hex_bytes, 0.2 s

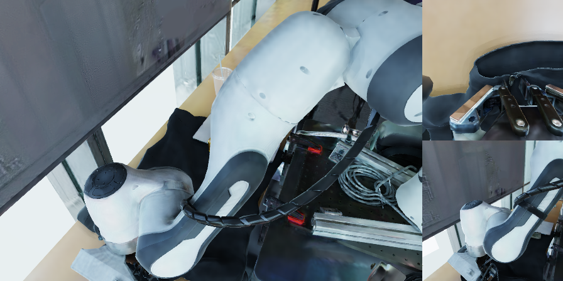R -161 698 279, 1 100 0, -89 1 46, 28. Camera 741, 0 70 72, 100 0 0

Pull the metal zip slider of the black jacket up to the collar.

7FE808806800800800AEF
